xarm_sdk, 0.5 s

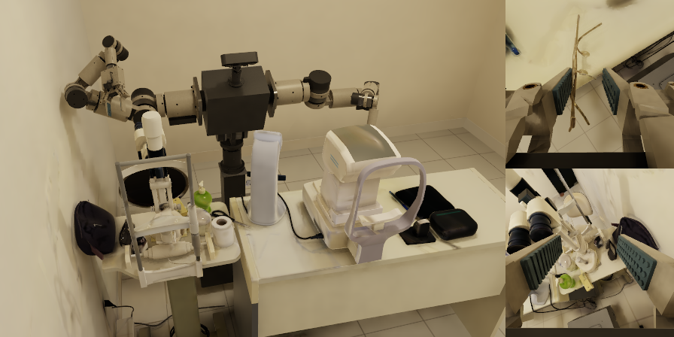R 251 -522 468, 78 -2 -63, -33 -86 -38, 58. L 323 553 79, 34 -21 -92, -55 -84 -1, 33. Camera 1888 -385 1265, -80 20 -56, 24 97 0
right.set_servo_cartesian([250.7, -521.7, 468.4, -148.8, -42.7, -43.1])
right.set_gripper_position(654)
left.set_servo_cartesian([323.4, 553.3, 78.9, -179.2, -23.5, -33.6])
left.set_gripper_position(370)

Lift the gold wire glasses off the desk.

right.set_gripper_position(642)
left.set_servo_cartesian([273.8, 571.7, 128.5, -174.8, -16.7, -33.6])
left.set_gripper_position(0)
